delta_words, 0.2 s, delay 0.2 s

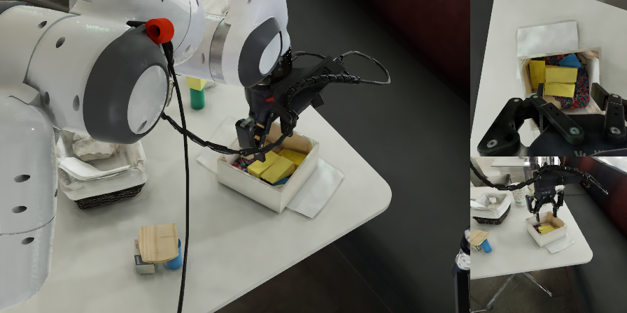R 70 1071 890, 12 99 -10, -65 0 -76, 72. Camera 1163, 0 78 63, 100 0 0

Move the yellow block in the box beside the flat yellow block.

R right 5 down 19 near 3 cw 1
